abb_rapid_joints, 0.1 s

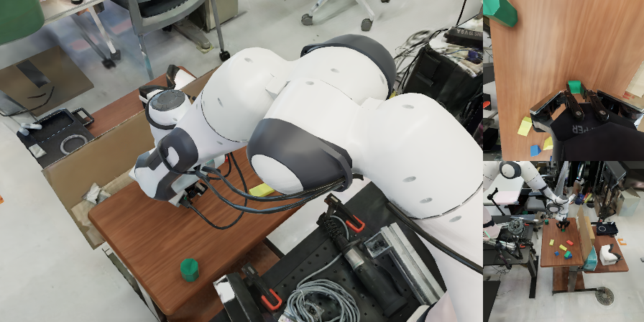R joints 23 48 -12 -104 17 150 74, 618 123 17, 0 1 -100, 96 29 0, 29. Camera 52 404 972, 47 -38 -79, -63 -77 0
MoveAbsJ [23.0,48.3,-11.8,-103.8,16.5,150.3,74.0], vmax, fine, tool0;
g_MoveTo 29.3;

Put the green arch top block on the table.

MoveAbsJ [23.7,47.6,-12.3,-104.6,16.2,150.3,74.6], vmax, fine, tool0;
g_MoveTo 55.5;
